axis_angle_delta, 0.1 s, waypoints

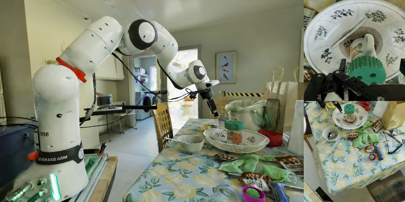R 698 366 187, 35 -11 -93, 29 96 0, 83. Camera 264 -482 355, 6 99 -8, 100 -7 -4

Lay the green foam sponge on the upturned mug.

position: 0.4 0.1 0.0; rotation: -0.33 -0.17 -0.93 0.4; gripper: 8.3
